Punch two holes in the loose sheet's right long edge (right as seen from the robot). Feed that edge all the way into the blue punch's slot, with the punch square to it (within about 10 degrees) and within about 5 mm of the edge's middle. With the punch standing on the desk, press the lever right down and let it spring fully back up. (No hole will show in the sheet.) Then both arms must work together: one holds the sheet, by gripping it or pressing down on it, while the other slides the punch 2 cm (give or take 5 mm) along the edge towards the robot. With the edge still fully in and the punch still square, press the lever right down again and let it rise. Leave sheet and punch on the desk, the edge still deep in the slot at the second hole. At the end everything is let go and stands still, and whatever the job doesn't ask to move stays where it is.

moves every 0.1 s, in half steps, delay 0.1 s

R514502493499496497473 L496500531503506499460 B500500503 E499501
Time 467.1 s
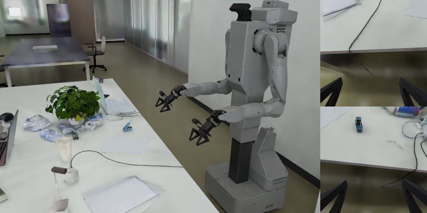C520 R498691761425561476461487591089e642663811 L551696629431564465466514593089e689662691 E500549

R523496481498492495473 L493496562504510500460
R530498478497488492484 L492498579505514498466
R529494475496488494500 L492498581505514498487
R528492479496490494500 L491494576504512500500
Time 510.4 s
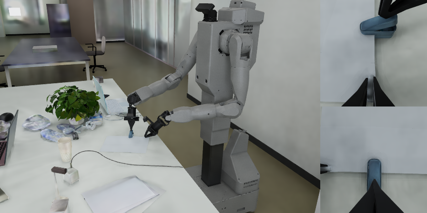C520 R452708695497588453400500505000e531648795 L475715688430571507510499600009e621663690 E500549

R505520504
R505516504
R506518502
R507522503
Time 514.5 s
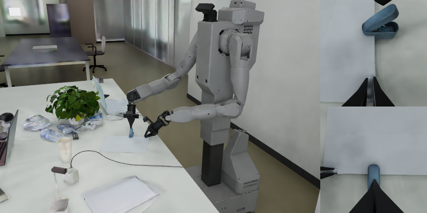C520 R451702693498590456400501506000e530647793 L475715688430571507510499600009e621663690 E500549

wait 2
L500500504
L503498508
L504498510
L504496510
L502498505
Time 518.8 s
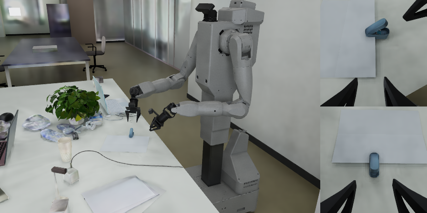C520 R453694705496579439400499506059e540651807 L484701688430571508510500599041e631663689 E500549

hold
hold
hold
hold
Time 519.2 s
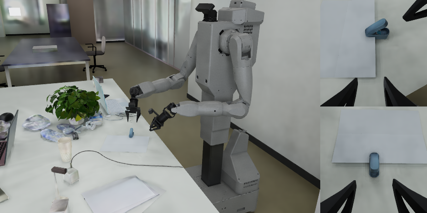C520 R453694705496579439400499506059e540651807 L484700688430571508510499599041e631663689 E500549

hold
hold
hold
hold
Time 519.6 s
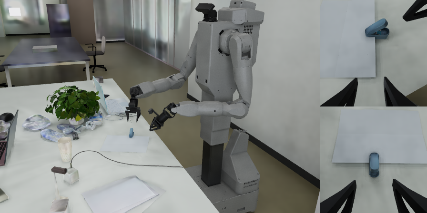C520 R453694705496579439400499506059e540651807 L484700688430571508510499599041e631663689 E500549

hold
hold
hold
hold
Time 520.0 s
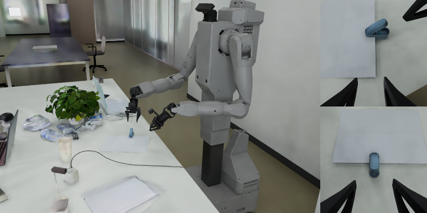C520 R453694705496579439400499506059e540651807 L484700688430571508510499599041e631663689 E500549

done
